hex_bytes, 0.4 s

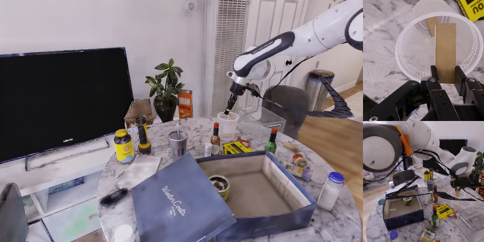R 239 414 941, -31 95 7, -29 -2 -96, 25. Camera 583, -1 44 90, 100 2 0

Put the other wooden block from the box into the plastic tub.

872803934805802807FFB
